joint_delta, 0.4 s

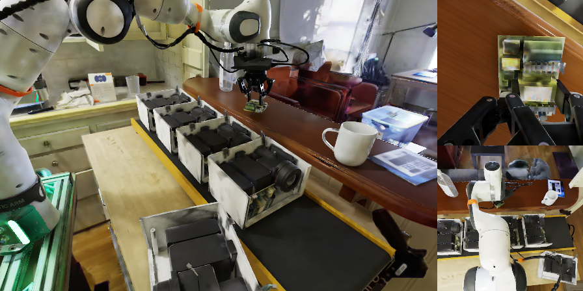R joints 12 41 1 -63 -2 110 -31, 758 167 206, 9 0 -100, -70 71 -7, 43. Camera 313 -607 496, 32 81 -49, 94 -35 3

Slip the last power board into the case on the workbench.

R548516441526511479804460
